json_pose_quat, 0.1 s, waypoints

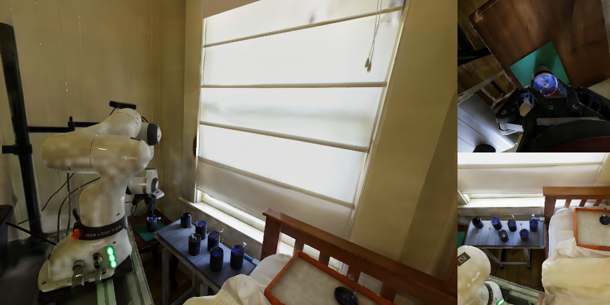R 264 559 -182, 0 0 -100, 27 96 0, 60. Camera -13 -613 556, 59 78 -22, 81 -58 7
{"arm": {"position": [0.264, 0.559, -0.182], "rotation": [0.002, 0.138, 0.990, -0.002], "gripper": 0.060}}

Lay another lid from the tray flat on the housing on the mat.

{"arm": {"position": [0.262, 0.557, -0.181], "rotation": [0.000, 0.138, 0.990, -0.002], "gripper": 0.020}}
